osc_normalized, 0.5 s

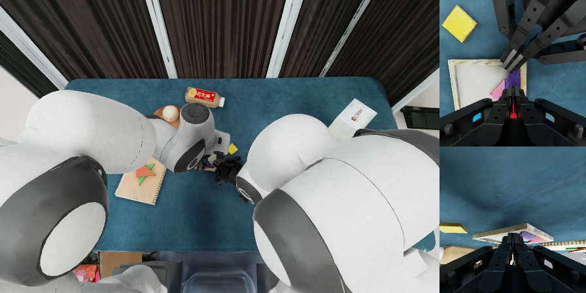R 413 10 28, 55 61 -57, -75 67 0, 1. L 419 59 44, 0 0 -100, -99 11 0, 1. Camera 111 -9 867, 41 2 -91, 2 -100 -1

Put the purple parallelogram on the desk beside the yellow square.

[0.000, 0.000, 0.000, 0.000, 0.000, 0.000, 1.00, -0.001, 0.008, -0.075, 0.000, 0.000, 0.000, 0.99]
